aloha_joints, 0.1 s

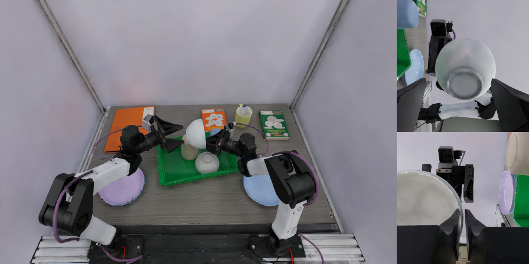R joints 19 106 45 66 -45 97, 359 -26 203, 44 90 6, -2 8 -100, 6. L joints -16 89 47 39 40 -89, 362 60 252, 56 -83 -4, 4 -2 100, 85. Camera -126 -23 882, 62 1 -78, 0 -100 -2
[-0.279, 1.548, 0.812, 0.676, 0.697, -1.554, 0.98, 0.328, 1.852, 0.777, 1.153, -0.780, 1.684, 0.06]

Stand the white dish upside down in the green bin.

[-0.265, 1.523, 0.793, 0.725, 0.720, -1.557, 0.99, 0.330, 1.878, 0.790, 1.204, -0.733, 1.704, 0.00]
